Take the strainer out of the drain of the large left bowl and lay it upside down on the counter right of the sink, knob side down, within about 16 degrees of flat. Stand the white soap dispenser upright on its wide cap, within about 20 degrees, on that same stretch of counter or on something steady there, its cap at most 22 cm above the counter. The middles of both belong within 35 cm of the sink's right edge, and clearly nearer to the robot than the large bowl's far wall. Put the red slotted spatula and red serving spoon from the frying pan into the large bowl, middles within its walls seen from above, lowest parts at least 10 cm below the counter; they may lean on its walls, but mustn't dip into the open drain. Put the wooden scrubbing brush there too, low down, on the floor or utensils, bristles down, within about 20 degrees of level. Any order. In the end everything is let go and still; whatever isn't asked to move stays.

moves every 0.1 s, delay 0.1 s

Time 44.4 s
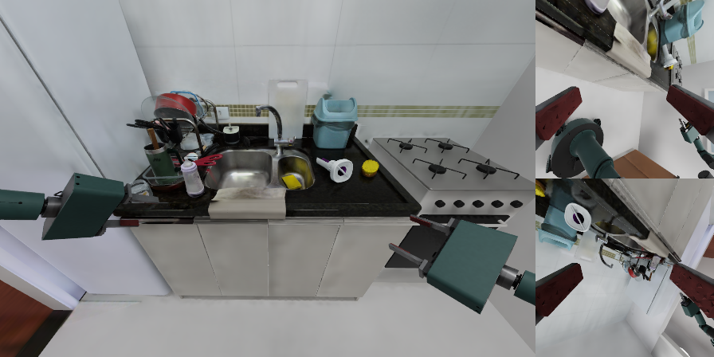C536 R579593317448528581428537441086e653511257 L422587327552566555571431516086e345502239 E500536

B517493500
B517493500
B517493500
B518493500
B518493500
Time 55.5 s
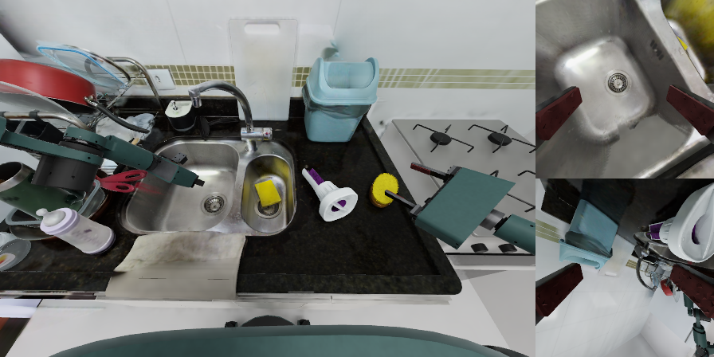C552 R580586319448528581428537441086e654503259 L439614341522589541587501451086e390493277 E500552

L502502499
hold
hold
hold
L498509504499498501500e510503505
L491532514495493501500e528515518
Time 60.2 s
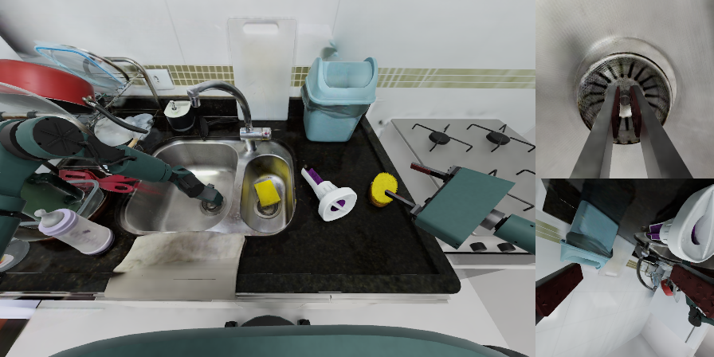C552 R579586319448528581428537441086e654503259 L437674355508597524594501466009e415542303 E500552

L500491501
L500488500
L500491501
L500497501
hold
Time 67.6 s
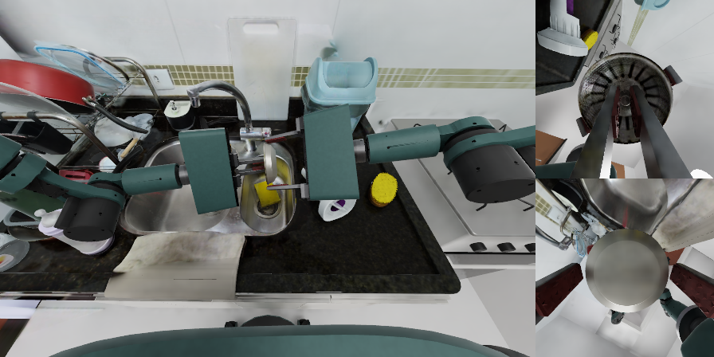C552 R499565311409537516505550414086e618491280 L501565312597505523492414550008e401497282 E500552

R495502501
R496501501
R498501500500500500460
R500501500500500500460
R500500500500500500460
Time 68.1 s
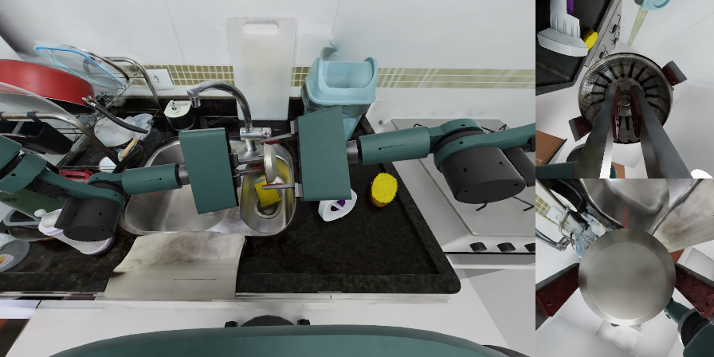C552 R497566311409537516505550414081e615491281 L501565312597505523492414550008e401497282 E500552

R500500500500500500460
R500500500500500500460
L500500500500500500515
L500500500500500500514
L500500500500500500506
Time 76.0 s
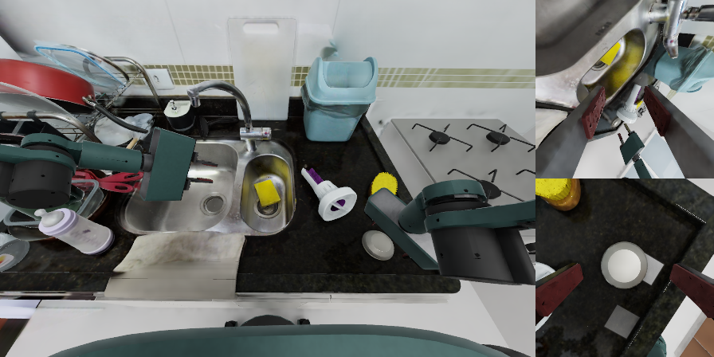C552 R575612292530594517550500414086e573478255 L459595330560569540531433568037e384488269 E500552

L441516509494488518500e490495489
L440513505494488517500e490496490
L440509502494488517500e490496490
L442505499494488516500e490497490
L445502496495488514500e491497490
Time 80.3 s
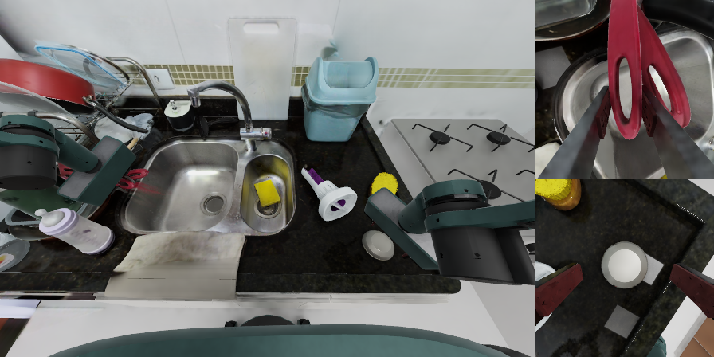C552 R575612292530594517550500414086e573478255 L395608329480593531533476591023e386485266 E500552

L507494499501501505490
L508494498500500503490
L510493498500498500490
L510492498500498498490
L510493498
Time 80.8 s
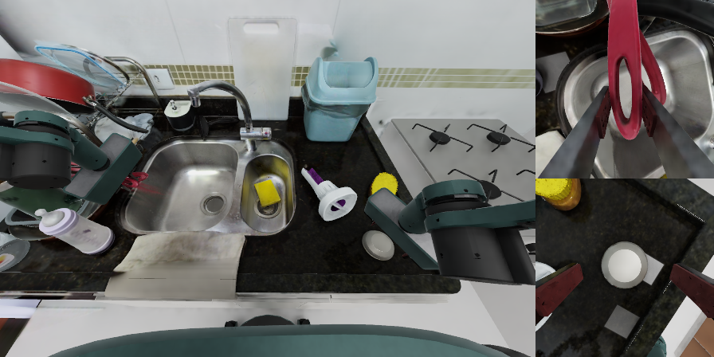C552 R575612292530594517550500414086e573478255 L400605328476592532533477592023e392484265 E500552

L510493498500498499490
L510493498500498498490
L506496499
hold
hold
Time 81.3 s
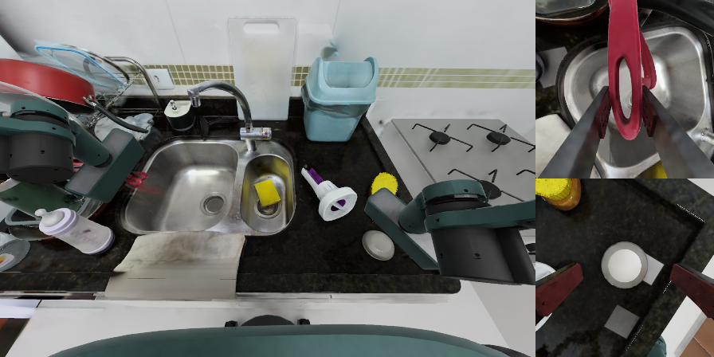C552 R575612292530594517550500414086e573478255 L404602327477592531530476592023e391483263 E500552

hold
L503499498e500500499
L511494493500501498490e495498495
L522488486499502495490e488497490
L531482479499503493490e482497486
L535477471500504492490e477497482
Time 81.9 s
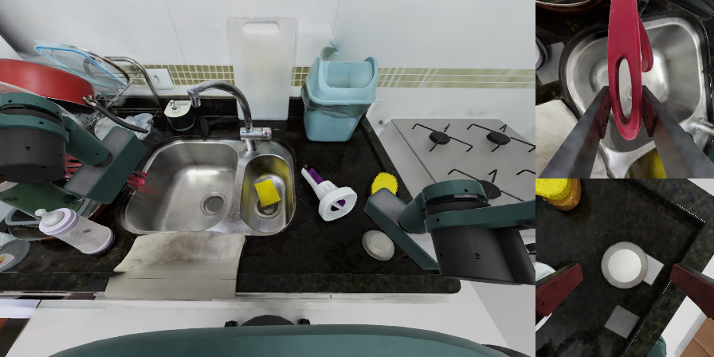C552 R575612292530594517550500414086e573478255 L412598323483593531531475592024e388482260 E500552

L536472465500506492490e473498479
L535469459500508492490e470500477
L530468454500509493490e469502476
L523469453501509495490e468505476
L515471453503509496490e468507477
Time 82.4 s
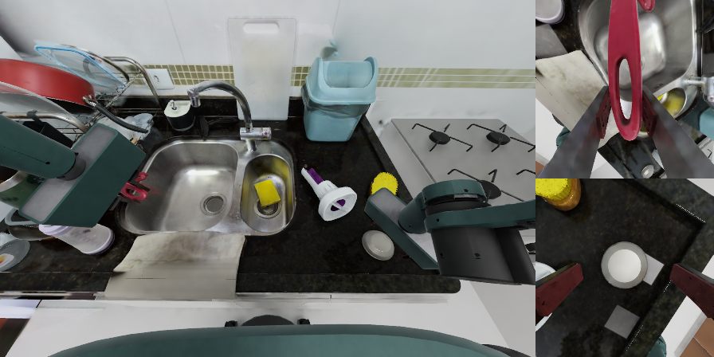C552 R575612292530594517550500414086e573478255 L430582302500595532539470587024e373482248 E500552

L508475454504510497490e469509477
L502480459504510499490e472510480
L497485466504508500490e476511484
L495490473504506500490e480510487
L495493481503505500490e485508490
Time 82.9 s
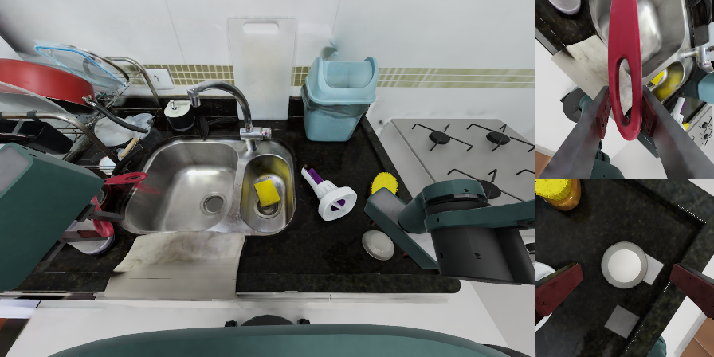C552 R575612292530594517550500414086e573478255 L433571279509592538552464577024e359486237 E500552

L496496490502503500490e491505494
L499499497e497502499
hold
hold
hold
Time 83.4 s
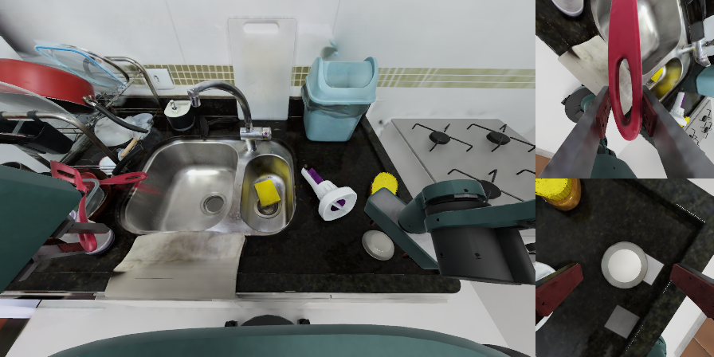C552 R575612292530594517550500414086e573478255 L432569275510591540555462574024e357488235 E500552

hold
L501504505500502503490e507496504
L505514517500509508490e523488515
L509528529499517515490e541482527
L509541534498522519490e556481536
L507547531497525520490e559488539
L504544523496523518490e552495535
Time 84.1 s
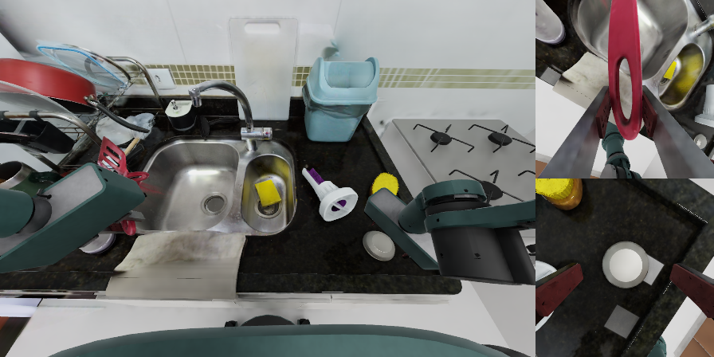C552 R575612292530594517550500414086e573478255 L435583288499593537581480554024e372482246 E500552

L501530512497515512490e535499523
L500512504499505504490e513500509
L501502501
hold
hold
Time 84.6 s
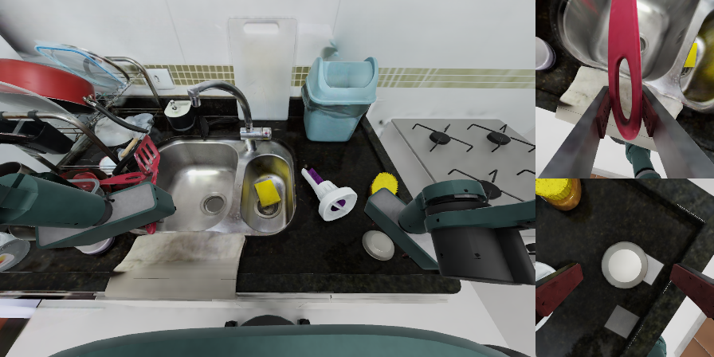C552 R575612292530594517550500414086e573478255 L436593293492594534592494539024e386482257 E500552

hold
L500504503499500501490e503502505
L500514514497501503490e512506518
L497529527495503507490e523514533
L491545537494504511490e532523546
L483560542493507514490e539535553
L474571542492510518490e543546555
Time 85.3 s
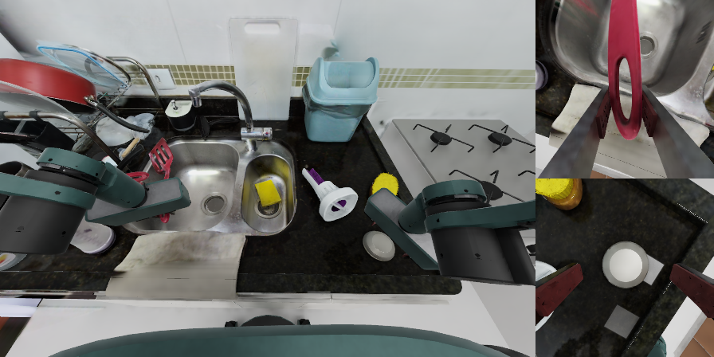C552 R575612292530594517550500414086e573478255 L432608307482594528594508534024e396490271 E500552

L466578538492513521490e545555552
L461578531492516521490e543561544
L461571524492517520490e538561533
L466560517493517518490e533555523
L475545510495515514490e525544514
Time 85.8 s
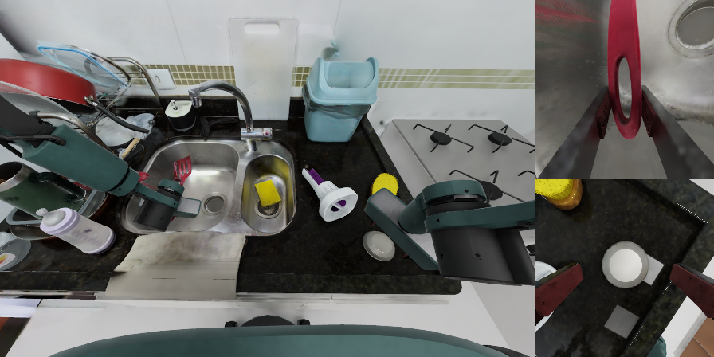C552 R575612292530594517550500414086e573478255 L413646325455586524589546504024e417517294 E500552

L486526505497509508490e514527507
L495510501498503503490e505510502
hold
hold
hold
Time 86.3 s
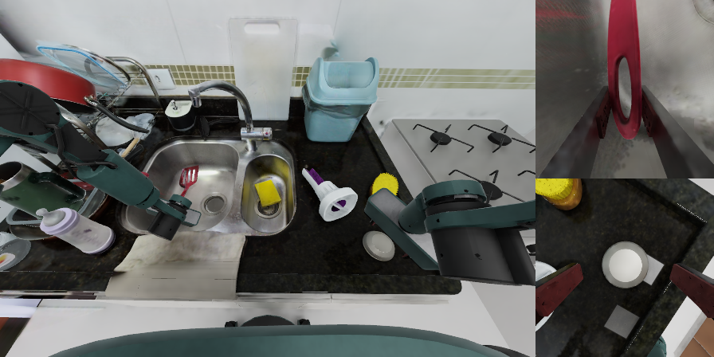C552 R575612292530594517550500414086e573478255 L408656327449582525583555491023e423528298 E500552

hold
L501503500
L501507500
L500508499
L500508499
L501508500501500500490
L501508500
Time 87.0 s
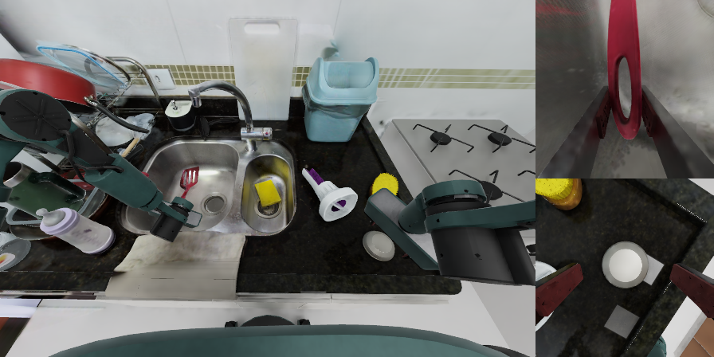C552 R575612292530594517550500414086e573478255 L408659327449582526583555492023e424531298 E500552

L500508499
L500508499
L501505500500500500519
L501501500500500500519
L500500500500500500513
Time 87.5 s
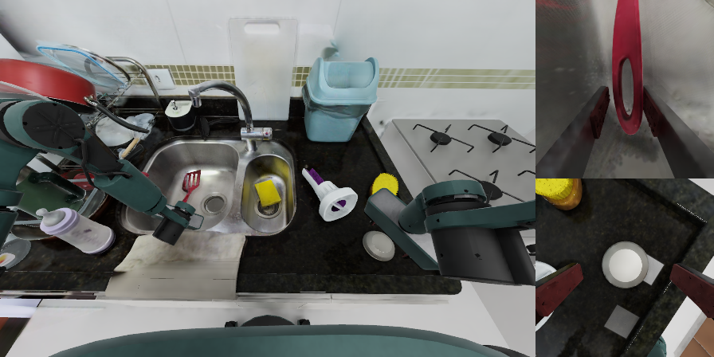C552 R575612292530594517550500414086e573478255 L408663327449582526583555492035e425534299 E500552

hold
hold
hold
L501494499
L502488499
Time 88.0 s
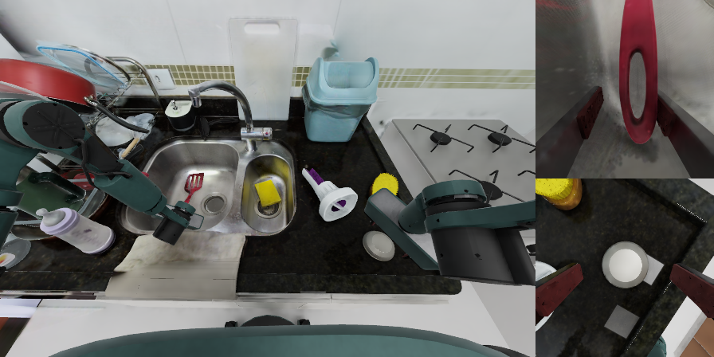C552 R575612292530594517550500414086e573478255 L408663327449582527583555492042e425534299 E500552

L502491500
L502491499
L502488498
L502491500
L502491500500500500510
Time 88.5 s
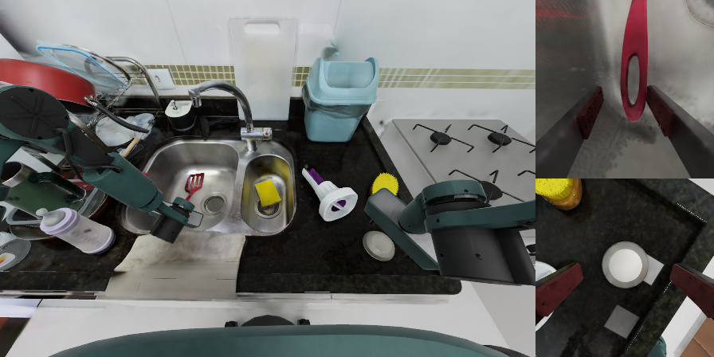C552 R575612292530594517550500414086e573478255 L409657326449582527583555492042e425529297 E500552

L502488499500500500510
L502491499
L501497500
hold
hold
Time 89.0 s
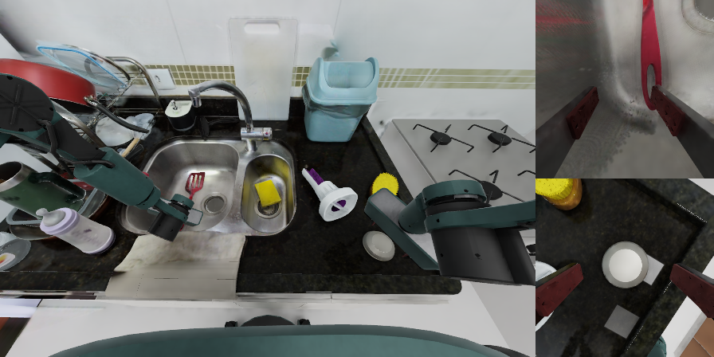C552 R575612292530594517550500414086e573478255 L410653326449582527583555492052e424526296 E500552

hold
hold
hold
hold
L499495501502498499500e500494498
L499479506506490496500e500479491
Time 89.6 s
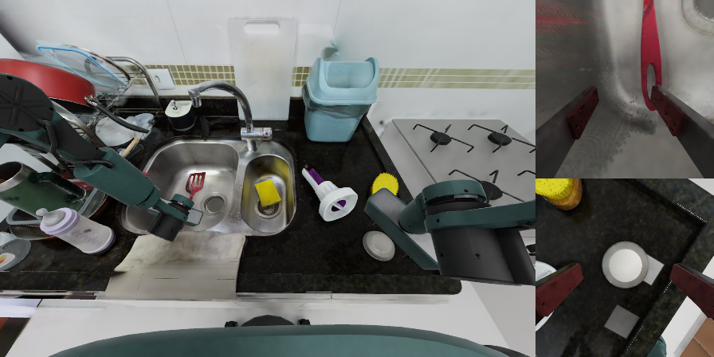C552 R575612292530594517550500414086e573478255 L410653326449582527583555493052e424524295 E500552

L499460511511482491500e499461482
L500446513515475486500e498447472
L502436513518472483500e497442462
L506432513521471481500e497443454
L509433511521472480500e498449450
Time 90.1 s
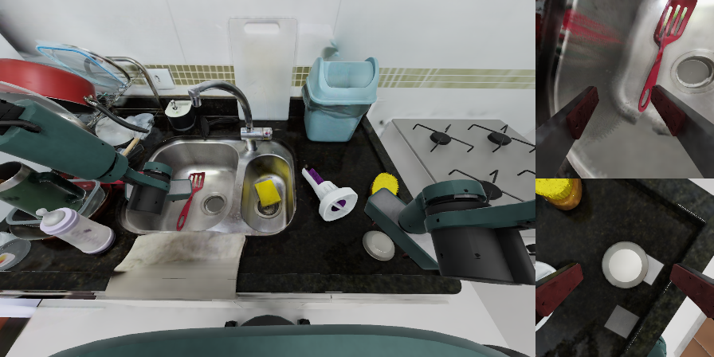C552 R575612292530594517550500414086e573478255 L410628331457585528586530541052e424502282 E500552

L510440508519476481500e498458451
L509453505515482485500e498470460
L506471503510489490500e499483474
L502488502504496496500e500494490
L500497501
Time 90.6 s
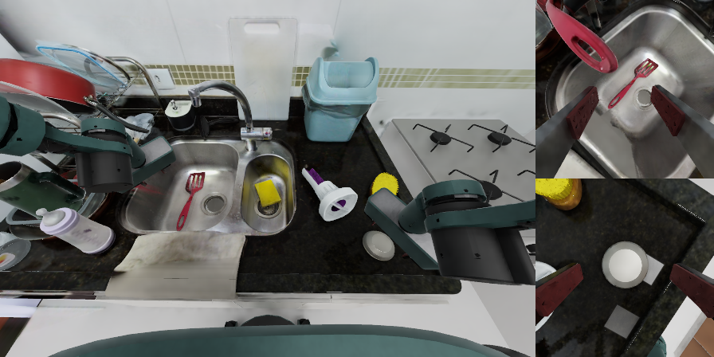C552 R575612292530594517550500414086e573478255 L414604334468586539569493572052e423485263 E500552

hold
hold
hold
L493498501501494497500e494498500
L475492504504480488500e476493501
L457489506506466478500e457490500
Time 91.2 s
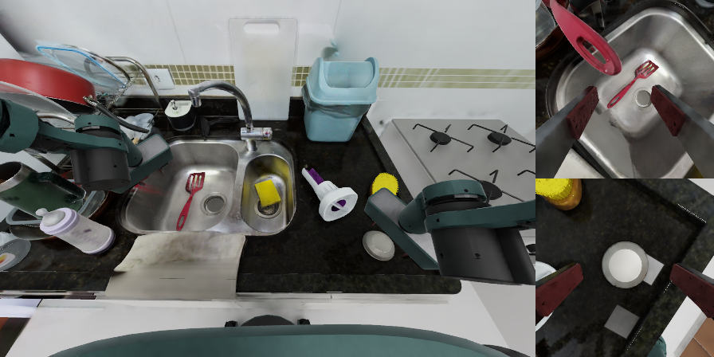C552 R575612292530594517550500414086e573478255 L411603334469587538562488577052e420484262 E500552

L451491503506459474500e447491499
L457496498505462476500e451494498
L473500497503475484500e467497498
L490500499501490494500e487499499
hold
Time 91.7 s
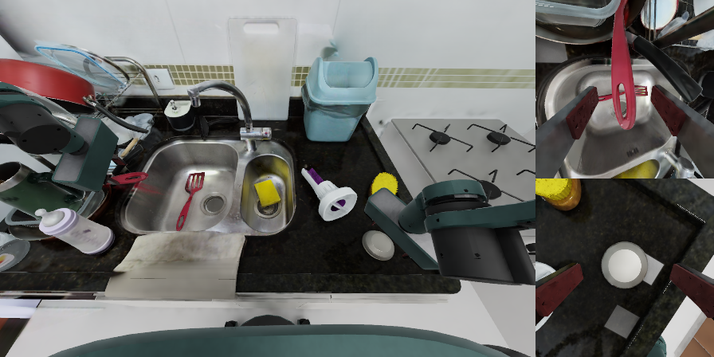C552 R575612292530594517550500414086e573478255 L391600334481593532501468595052e400480261 E500552

hold
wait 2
L501505501
L502510503
L502512503
L502512503
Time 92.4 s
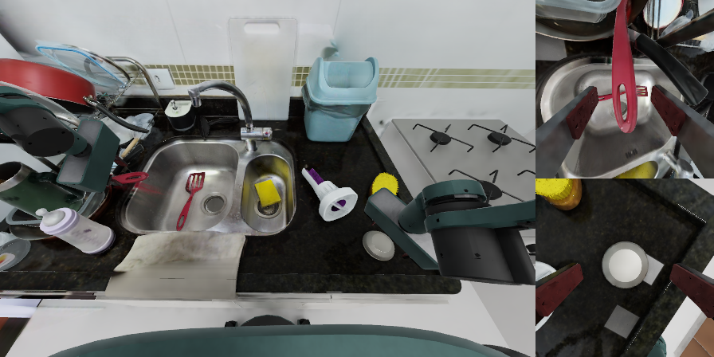C552 R575612292530594517550500414086e573478255 L392602334482593532500468595052e400481263 E500552

L501513504
L499513504
L498513504
L498513504
L498509503
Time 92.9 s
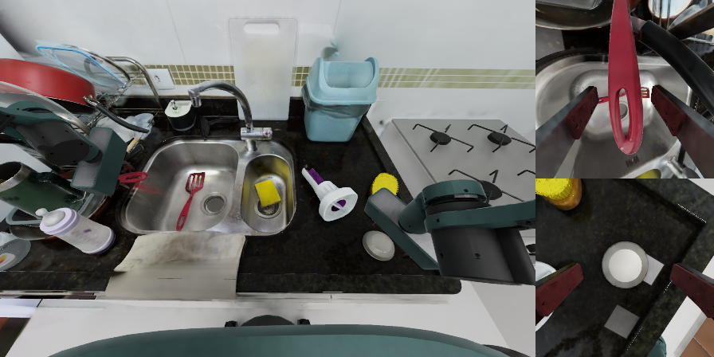C552 R575612292530594517550500414086e573478255 L391609337482593532500468595052e403484268 E500552

L499505501
L500502501500501499460
L500501500500500499460
L500500500500500500464
L500500500500500500468
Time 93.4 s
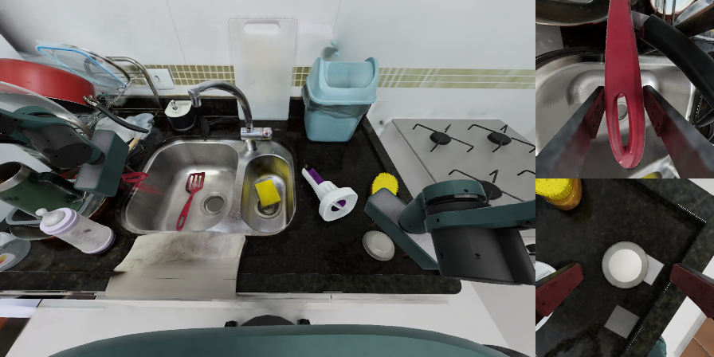C552 R575612292530594517550500414086e573478255 L391611337483593532500468595033e403486270 E500552

L500500500500500500468
L500500500500500500468
L502496503500503504490
L505492506500506507490
L506492504500504507490
L507493500500502507490
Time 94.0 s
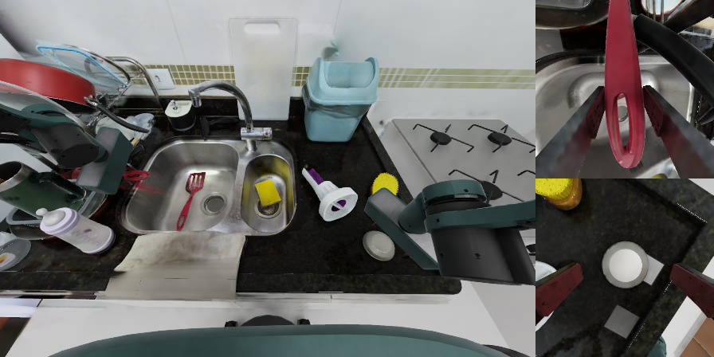C552 R575612292530594517550500414086e573478255 L392609339478592533506468595033e408486270 E500552

L507494499501501507490
L507494500501501506490
L507494499500501506490
L507494499500501507490
L508493499501499503490
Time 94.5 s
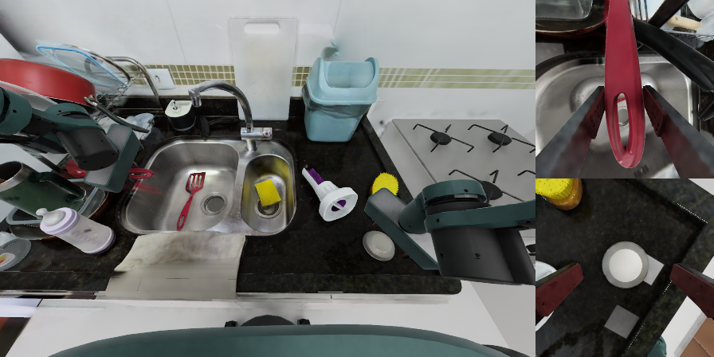C552 R575612292530594517550500414086e573478255 L396606338468589534512469594033e419486267 E500552

L510492498500497499490
L510492497500496498490
L510493497500496498490
L510492498500496499490
L510492498500496498490
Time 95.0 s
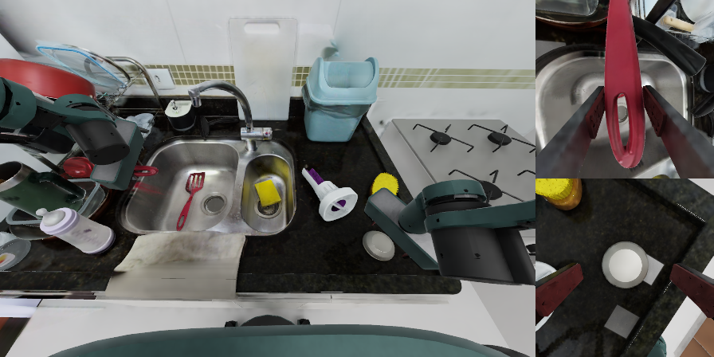C552 R575612292530594517550500414086e573478255 L401602337466589532506468595033e421485265 E500552

L506496498
hold
hold
hold
L505498497e501499497
L519495486498503500490e502495490
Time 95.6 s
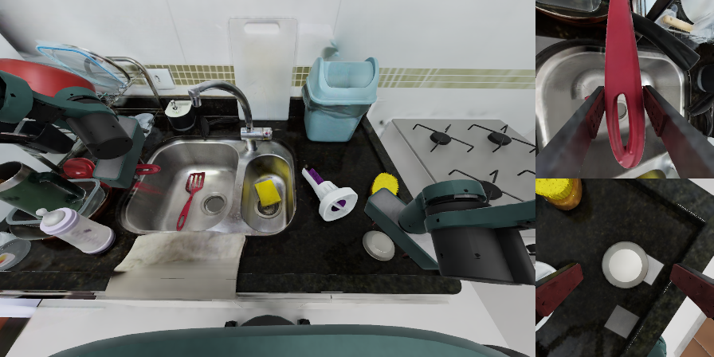C552 R575612292530594517550500414086e573478255 L404600337467589531503468595033e421484263 E500552

L533491472497506501490e502491480
L539487460496508502490e502488471
L538484451496510504490e502487466
L532483447496511506490e501488463
L522485448497511508490e500490465
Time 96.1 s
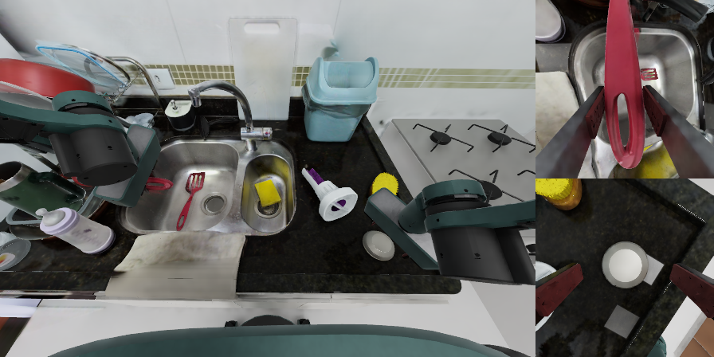C552 R575612292530594517550500414086e573478255 L423594317468590529517475595033e422479251 E500552

L512487454499509509490e500492469
L505490465499507508490e500495475
L501494480499504505490e500497485
L500497493e499499494
hold
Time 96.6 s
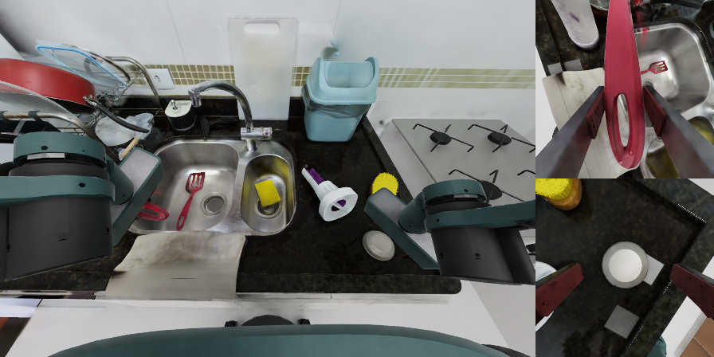C552 R575612292530594517550500414086e573478255 L428589299461587531532481593033e422475238 E500552

hold
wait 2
L501503502500501499490e501500501
L503509506498503498490e503502507
L506517511496506498490e506505516
L508525515494508497490e510508524
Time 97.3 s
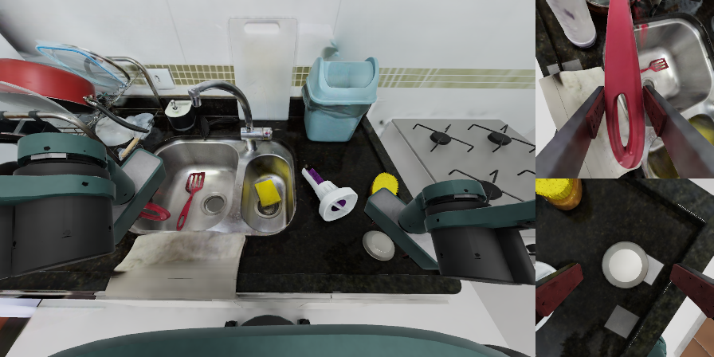C552 R575612292530594517550500414086e573478255 L429591300463588531535483592033e423476240 E500552

L509533519493510496490e513512529
L509539523493512496490e515516534
L508544526493514496490e516520538
L506548527494516496490e517525540
L502551527495518496490e517529540
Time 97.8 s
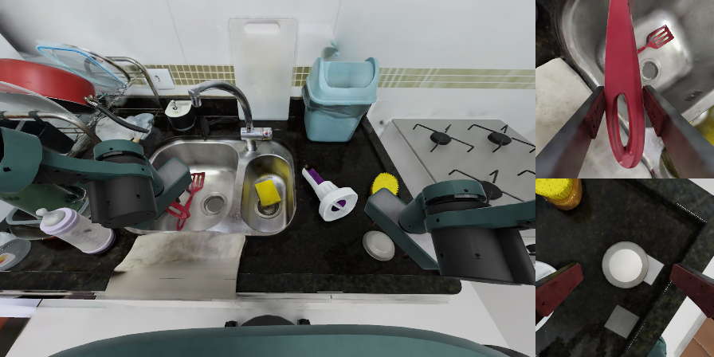C552 R575612292530594517550500414086e573478255 L433611313477594527556490583033e430485257 E500552

L499553527497519497490e518533540
L496553525499520499490e518537538
L493552522499522500490e517540535
L492550520500523501490e517542531
L491546517502522502490e516543526
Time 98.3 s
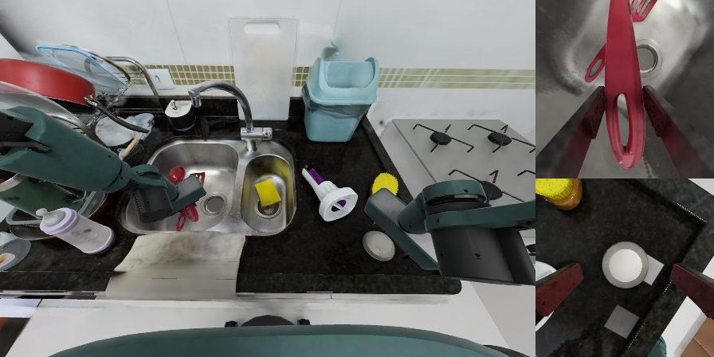C552 R575612292530594517550500414086e573478255 L431638328491595530584491553033e439503276 E500552

L491542512502522502490e515541522
L491538509502522502490e513540518
L492533505502521503490e511536514
L494527503503517503490e509531510
L496521502502514502490e507525507
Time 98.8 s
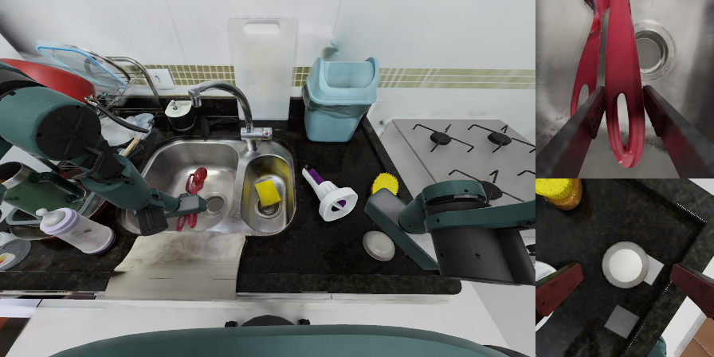C552 R575612292530594517550500414086e573478255 L427658334501593536599494514033e445523287 E500552

L497515500501510501490e505519504
L499508499501506501490e503511502
L500503499e501504501
hold
hold
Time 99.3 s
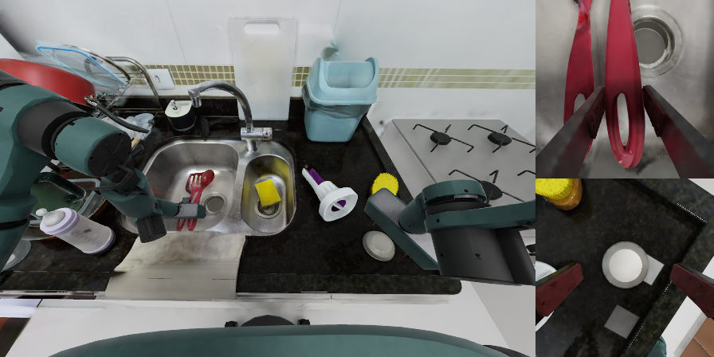C552 R575612292530594517550500414086e573478255 L426664334504593538600496501033e447531289 E500552

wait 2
L500504501
L500509501
L500511499501500500490
L500510499
L501510500
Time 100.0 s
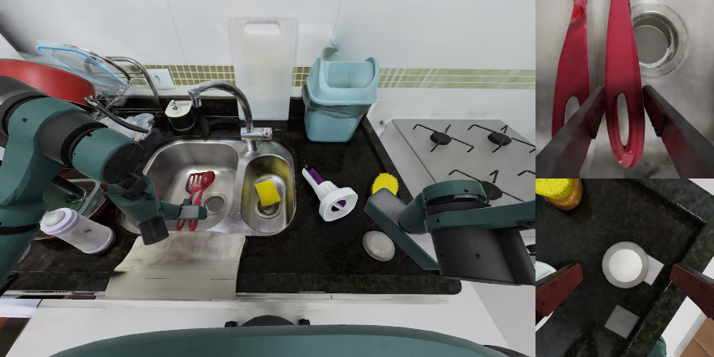C552 R575612292530594517550500414086e573478255 L426667334504592539600495501033e449535289 E500552

L501510500501500500490
L500506499501499500514
L500502499500500500511
L500500500500500500506
hold
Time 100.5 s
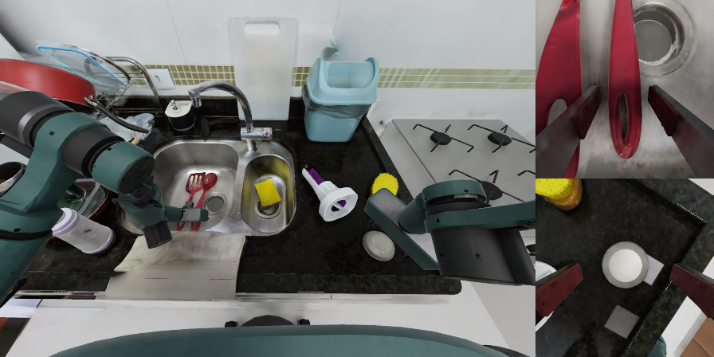C552 R575612292530594517550500414086e573478255 L426670334504592540600495501045e451538289 E500552

hold
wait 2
L500494499
L500489498
L499490499
L499490499
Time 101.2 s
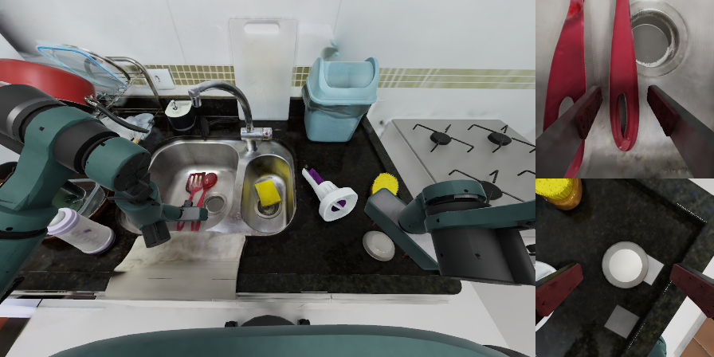C552 R575612292530594517550500414086e573478255 L426667334504592540600495501044e451536288 E500552

L500487499
L500490499
L500490499500500500540
L500488498500500500540
L499490500500500500527
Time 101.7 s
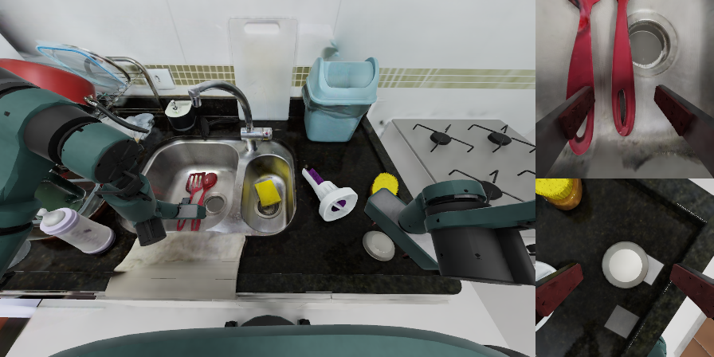C552 R575612292530594517550500414086e573478255 L426662333504592540600495501068e450531287 E500552

L499496500500500500508
hold
hold
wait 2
R500500502e501500501
R500500506499498501500e503501503
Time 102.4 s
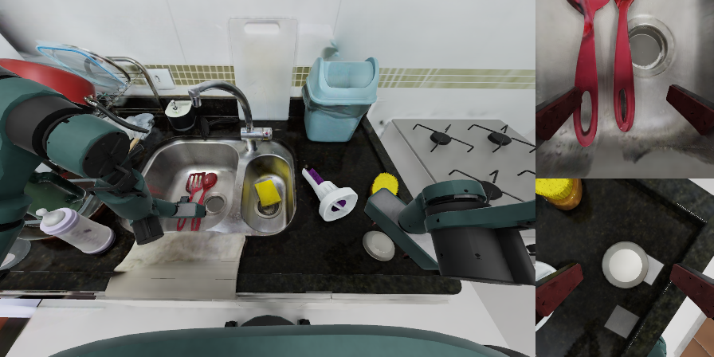C552 R575611292530594517550500414086e573478256 L426660333504592540600495501086e449528286 E500552

R500500511498496501500e506501506
R499500515498496502500e509501509
R500499519498495503500e512502511
R501499523498493503500e514502513
R503500526497493503500e515504515
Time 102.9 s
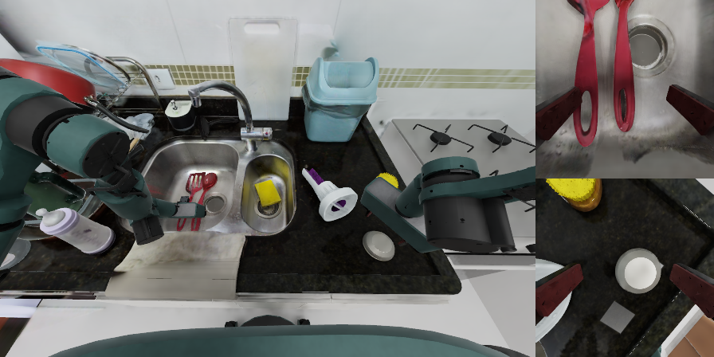C552 R575611300525595516558498419086e578479260 L426660333504592540600495501086e449528286 E500552

R506500528497493503500e516505516
R508501530498492503500e517505516
R511501530498491503500e518506516
R513501530498492503500e518507515
R515502529498492503500e518508515
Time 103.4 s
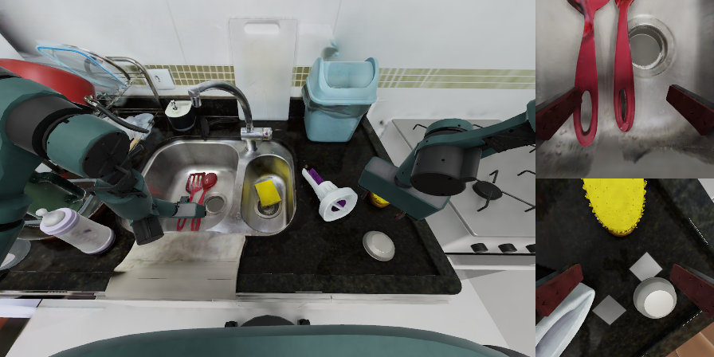C552 R578611316518597515572498430086e586481268 L426660333504592540600495501086e449528286 E500552

R517503527499492502500e518508514
R518503524499493502500e516508512
R517503521499494501500e514507511
R516503518500495501500e513507509
R514503514500495501500e511506507
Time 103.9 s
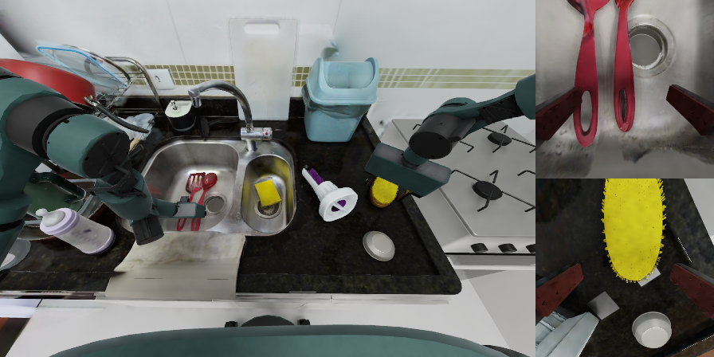C552 R587612330512598515581499441086e594485275 L426660333504592540600495501086e449528286 E500552

R511502511500497501500e507504506
R506502506e504503504
R502501502e502501502
hold
hold
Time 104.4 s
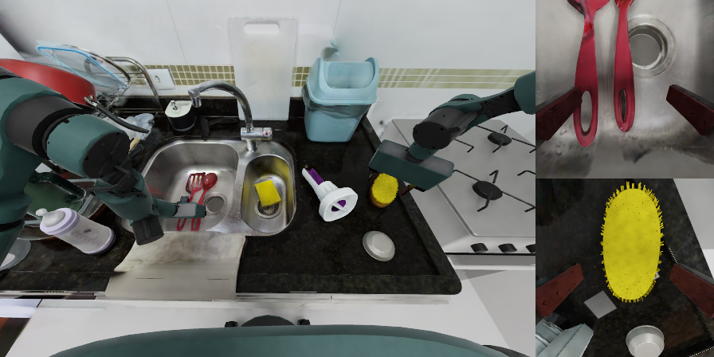C552 R591613334511598516583500445086e597487278 L426660333504592540600495501086e449528286 E500552

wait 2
R501505496501501499500
R502509492502502498500
R501505495
R501506500
R501511502
R501512502
